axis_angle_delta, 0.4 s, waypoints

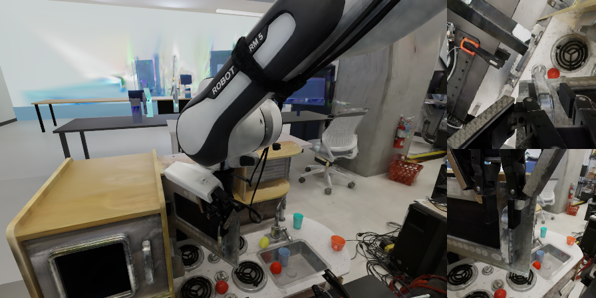R 418 194 370, -2 2 -100, 86 50 -1, 32. Camera 6 306 720, 90 -27 -33, -29 -96 0

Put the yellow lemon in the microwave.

position: -0.6 0.6 4.5; rotation: 0.79 -0.13 0.60 1.3; gripper: 4.6
